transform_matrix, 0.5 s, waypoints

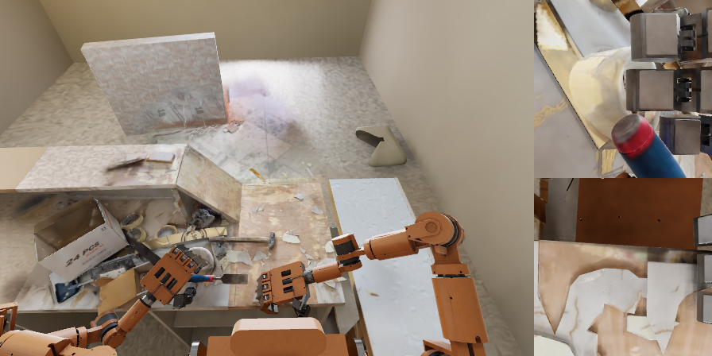R 254 -73 52, -12 -53 -84, -73 -53 43, 81, tips -130 -41 141, -185 -135 129, -160 -160 117, -135 -187 110. L 354 309 105, 20 4 -98, 97 13 20, 13, tips -136 64 125, -132 103 117, -85 106 114, -60 128 102. Camera -61 13 1129, 67 0 -74, -1 -100 -2
right matrix: 0.673 -0.731 -0.117 0.254 -0.664 -0.527 -0.531 -0.073 0.326 0.435 -0.839 0.052; gripper: 0.081; thumb: -0.130 -0.041 0.141; index: -0.185 -0.135 0.129; middle: -0.160 -0.160 0.117; ring: -0.135 -0.187 0.110
left matrix: -0.135 0.971 0.198 0.354 0.991 0.130 0.040 0.309 0.014 0.202 -0.979 0.105; gripper: 0.013; thumb: -0.136 0.064 0.125; index: -0.132 0.103 0.117; middle: -0.085 0.106 0.114; ring: -0.060 0.128 0.102

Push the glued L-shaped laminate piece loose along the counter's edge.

right matrix: 0.706 -0.680 -0.198 0.273 -0.657 -0.525 -0.541 -0.071 0.264 0.512 -0.818 0.059; gripper: 0.080; thumb: -0.131 -0.041 0.141; ring: -0.135 -0.188 0.111
left matrix: -0.135 0.971 0.198 0.354 0.991 0.130 0.041 0.309 0.014 0.202 -0.979 0.105; gripper: 0.012; thumb: -0.136 0.063 0.125; middle: -0.084 0.106 0.115
